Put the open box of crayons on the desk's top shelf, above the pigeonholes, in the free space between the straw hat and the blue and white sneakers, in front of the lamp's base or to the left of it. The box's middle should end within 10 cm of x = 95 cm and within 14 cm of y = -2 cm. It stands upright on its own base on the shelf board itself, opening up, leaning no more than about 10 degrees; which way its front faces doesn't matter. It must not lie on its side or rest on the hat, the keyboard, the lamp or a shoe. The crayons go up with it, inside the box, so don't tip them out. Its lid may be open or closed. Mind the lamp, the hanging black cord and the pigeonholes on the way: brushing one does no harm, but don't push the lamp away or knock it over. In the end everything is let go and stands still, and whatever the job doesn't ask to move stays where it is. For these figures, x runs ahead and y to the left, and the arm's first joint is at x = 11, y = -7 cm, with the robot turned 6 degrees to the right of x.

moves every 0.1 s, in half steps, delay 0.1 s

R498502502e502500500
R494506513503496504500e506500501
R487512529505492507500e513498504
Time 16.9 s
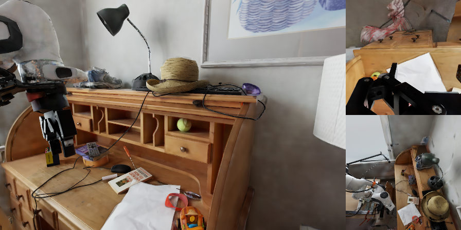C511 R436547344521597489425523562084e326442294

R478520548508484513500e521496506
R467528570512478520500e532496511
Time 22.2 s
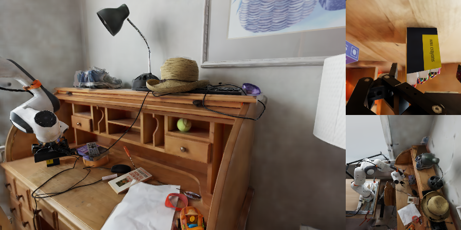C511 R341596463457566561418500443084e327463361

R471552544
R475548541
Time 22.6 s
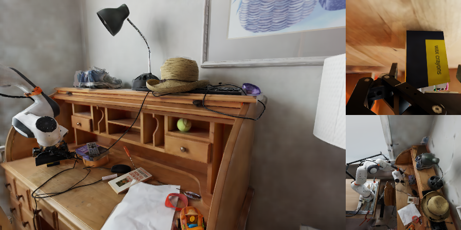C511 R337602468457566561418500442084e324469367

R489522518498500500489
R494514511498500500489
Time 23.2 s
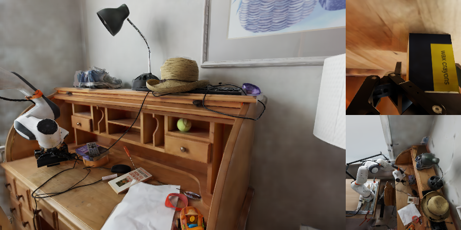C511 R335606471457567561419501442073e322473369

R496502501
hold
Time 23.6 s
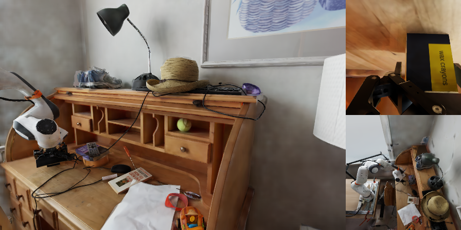C511 R334606471457567561418500442073e322473369

R502500500500500502460
R502500500500500502460
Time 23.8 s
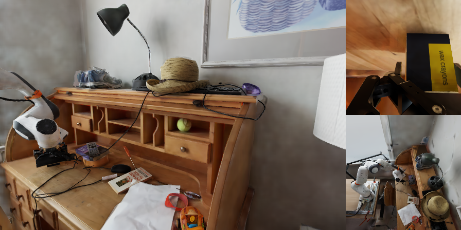C511 R334606471457567561418500443071e322473369

R502500500500498502460
R500500500500498500460
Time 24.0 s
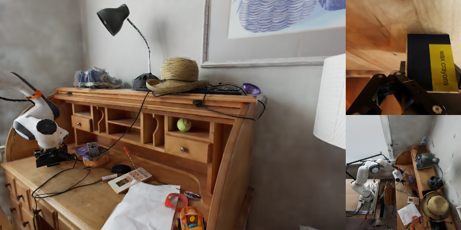C511 R335606471457567561418500443062e323473369

R500500498500498500460
R500500498500498500460
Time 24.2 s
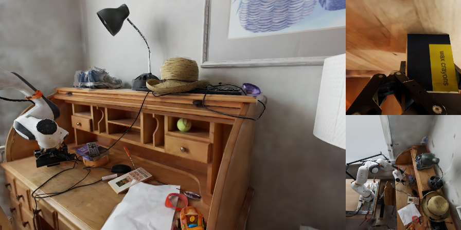C511 R335606471457567561418500443061e323473369

hold
hold
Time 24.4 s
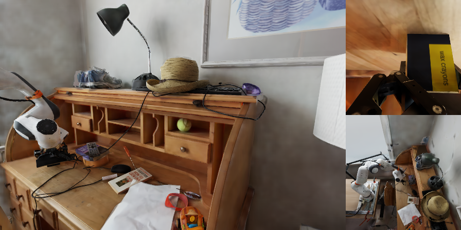C511 R335606471457567561418500443061e323473369

hold
hold
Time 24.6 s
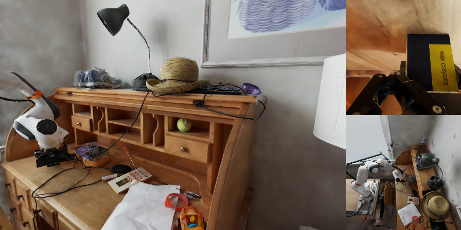C511 R335606471457567561418500443061e323473369

hold
hold
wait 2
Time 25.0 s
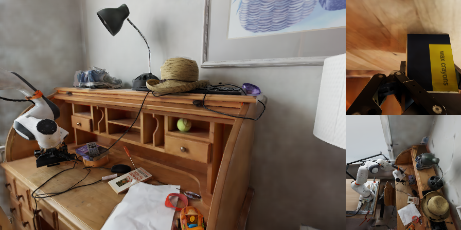C511 R335606471457567561418500443061e323473369

hold
hold
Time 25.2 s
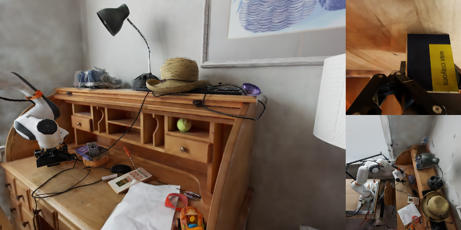C511 R335606471457567561418500442061e323473369

hold
R498482498
R498462498
R498430498
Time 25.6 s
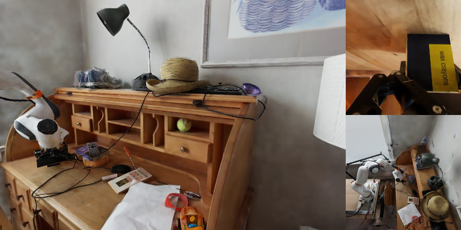C511 R335606471457567560419500442061e323473369

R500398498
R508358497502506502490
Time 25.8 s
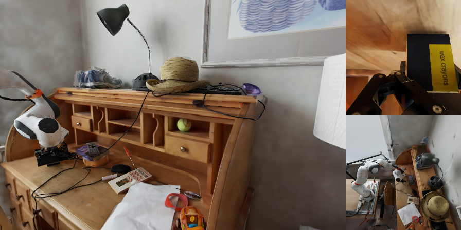C511 R335604471456568559420500440061e323472368

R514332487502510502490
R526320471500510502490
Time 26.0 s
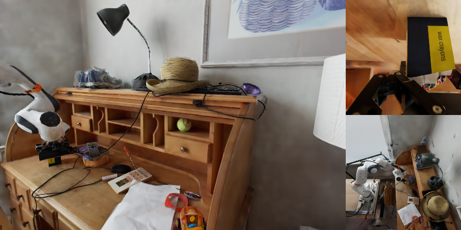C511 R336596473456567560420500440059e325468365

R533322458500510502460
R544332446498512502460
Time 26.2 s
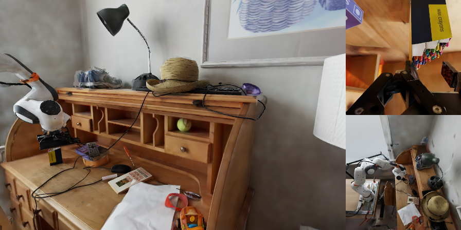C511 R339583474457567561419501441043e327461359

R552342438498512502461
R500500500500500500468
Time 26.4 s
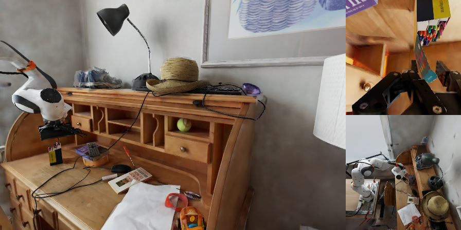C511 R344571472458567562418502443027e330455352

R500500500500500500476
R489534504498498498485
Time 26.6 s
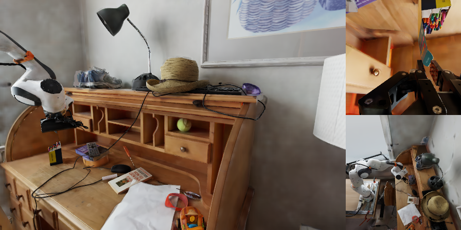C511 R346564471458566563418502443010e332452347

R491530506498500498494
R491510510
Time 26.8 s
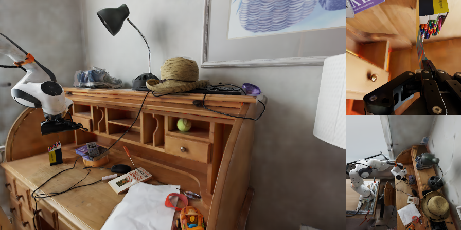C511 R346568470458567561418501443000e332453348

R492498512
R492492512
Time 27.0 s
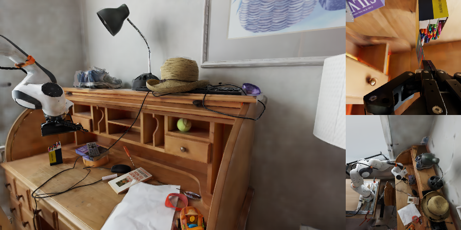C511 R346569470459568560418501442000e331453349

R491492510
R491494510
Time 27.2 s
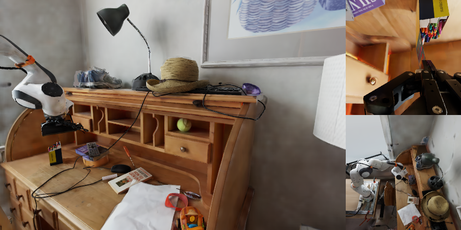C511 R346569471459568561418502442000e331453349

R495498505
hold
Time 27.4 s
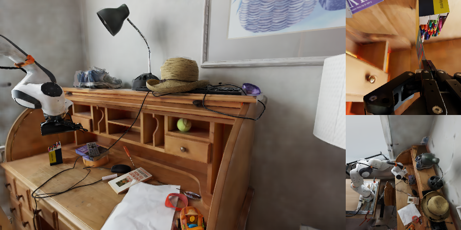C511 R345568471458567561418502443000e331453349

R504502501
R504502499
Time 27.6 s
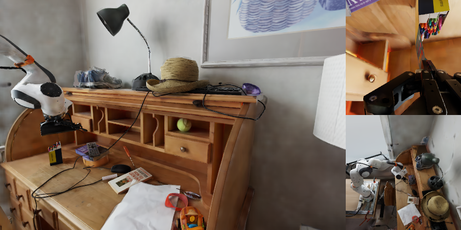C511 R344568472458567562418502443000e331453349

hold
hold
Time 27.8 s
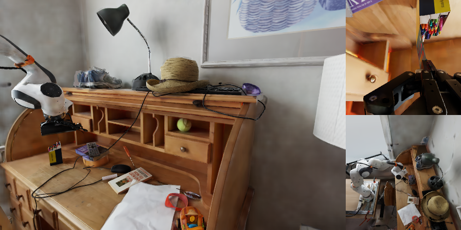C511 R345568472459567562418502443000e331453349

hold
hold
R500500500500500500521
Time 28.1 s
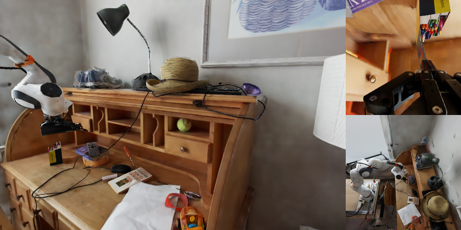C511 R345568472459567562418502443000e331454349

R500500500500500500521
R500500500500500500518
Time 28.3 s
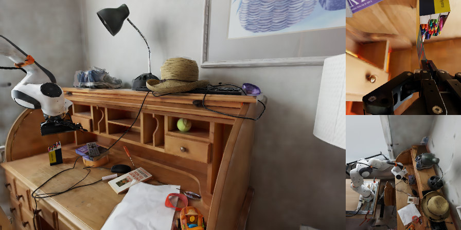C511 R345568472459567562418502443007e331454349

R500500500500500500509
hold
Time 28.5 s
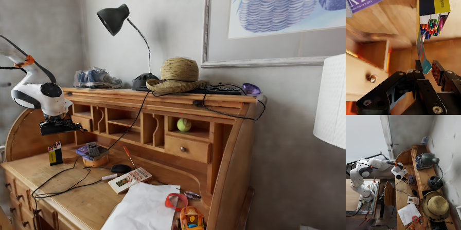C511 R345568472459567562418502443020e331454349

hold
hold
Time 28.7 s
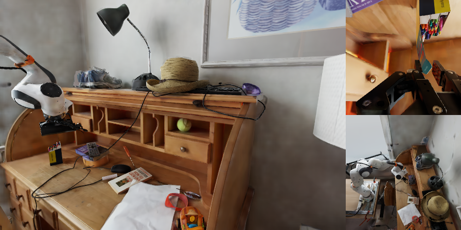C511 R345568472459567562418502443021e331454349

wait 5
R504512487500500500540
R506526475498498500540
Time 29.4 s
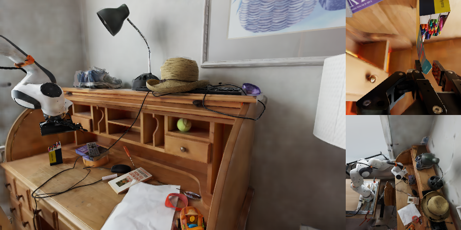C511 R345568472459567562418502443022e330454350

R509548456498498500540
R509562444498496502540
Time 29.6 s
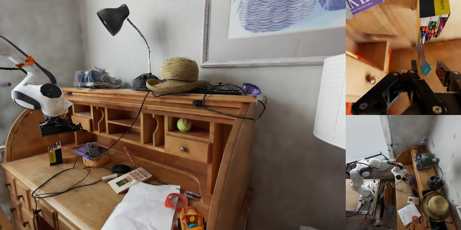C511 R345570471459567562418502443036e330454350

R509556446498496502540
R508554452499496504535
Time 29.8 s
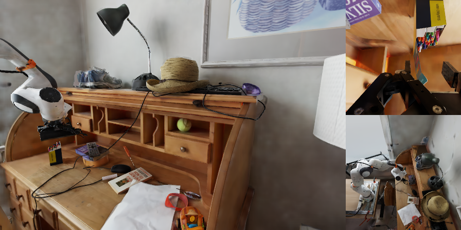C511 R346575467458567561418502442053e330454351

R506546462499496504526
R505540469499498504518
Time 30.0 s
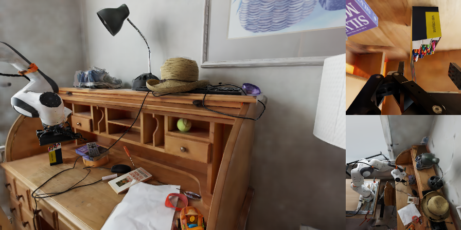C511 R347579464458568560419502441070e330455352

R504536473498498502510
R502530477
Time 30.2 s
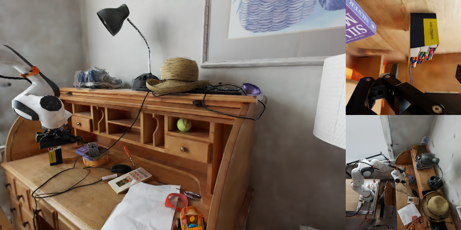C511 R347582463457568560419501441083e330456353

R499524480
R499522482
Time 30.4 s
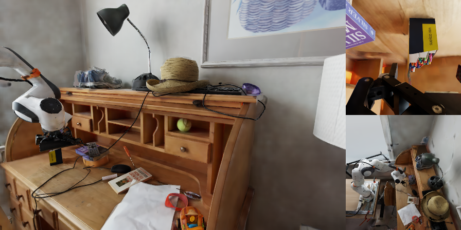C511 R347584462457568560419501441084e330457354

R499520484
R499520484
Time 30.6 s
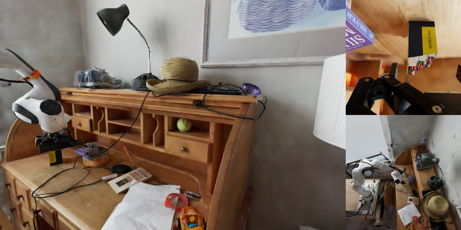C511 R347586461457568560420501441084e330457355

R499520484501498504500
R499516484
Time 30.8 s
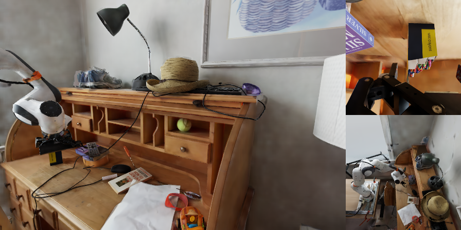C511 R347587461457568560420501441084e330458356

R498512486
R498506488
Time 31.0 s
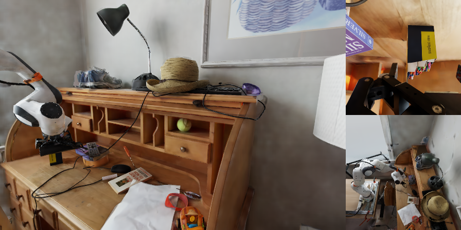C511 R348588460457568559420501440084e330459356

R496502489
R496502490
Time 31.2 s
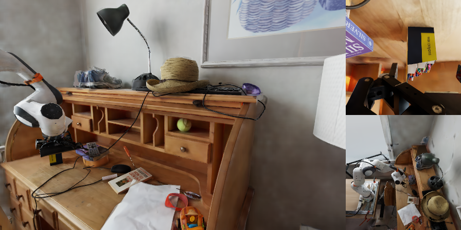C511 R348589460456568559420501440084e330459357

R496500490
R496500490
R497498492
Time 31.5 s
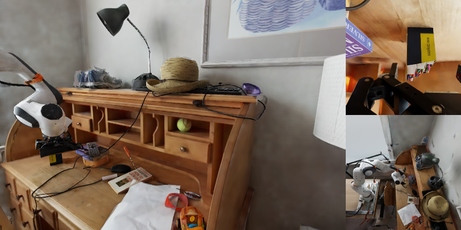C511 R348589460456567559420501440084e330459357

R497496494
R497494496
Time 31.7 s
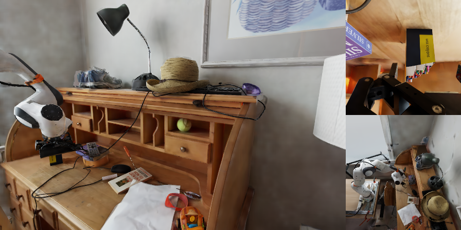C511 R348590459456567559420500440084e330459357

R496492499
R498492498
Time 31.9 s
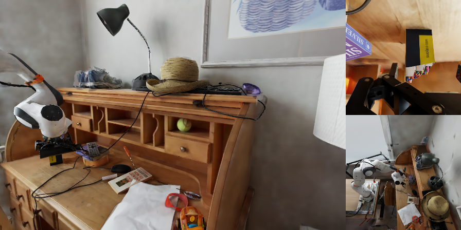C511 R348590459456567559420500440084e330459357

R498492498
R500496498
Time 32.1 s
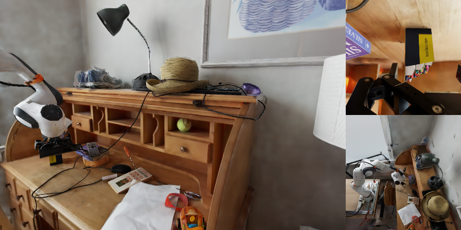C511 R347589459455567559420500440084e331459357

hold
hold
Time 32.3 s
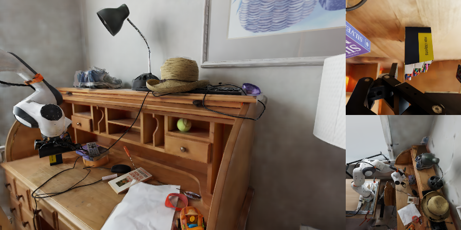C511 R347588459455567559420500440084e331458356

hold
hold
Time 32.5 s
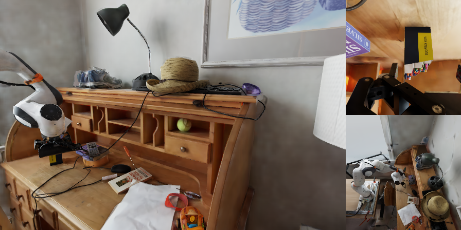C511 R347588459455567559420500440084e331458356

hold
R496510511
R492520522
R483532533
R479546546
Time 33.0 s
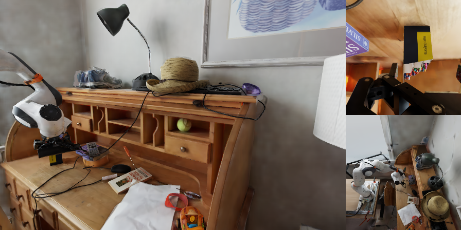C511 R346588459455566560420499440084e331458356

R477560555
R478570561
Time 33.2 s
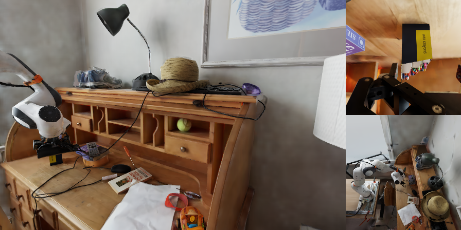C511 R344590461454565560420499440084e330460358

R478574561
R478574561
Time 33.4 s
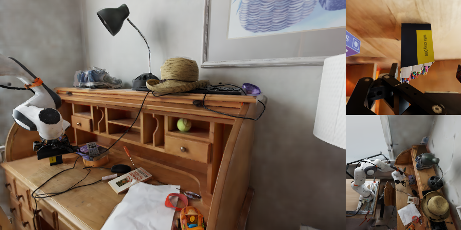C511 R341593464454565560420499440084e328462361

R481570558
R483564554
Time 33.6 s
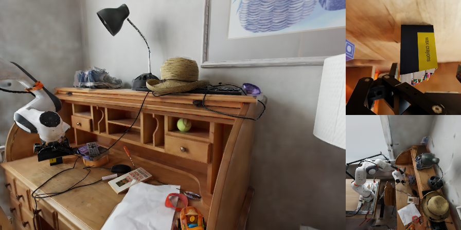C511 R339596466454566560420499440084e327465363

R488556547
R491550540
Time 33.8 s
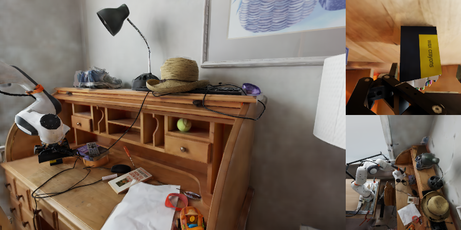C511 R337600470454566560420499440084e325469366

R497540531497500496490
R502530524497500496490
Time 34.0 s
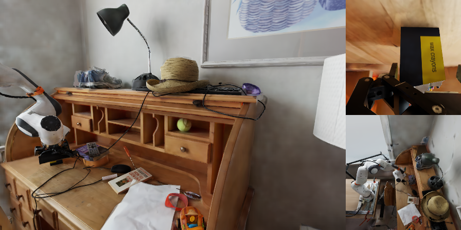C511 R336602472454566560420499439083e325471368

R505524519497502496492
R505522515
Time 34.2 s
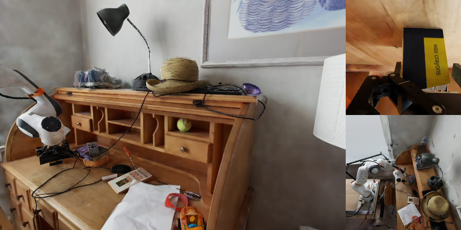C511 R335603472454566560421500439074e324472369

R502522514
R502522514
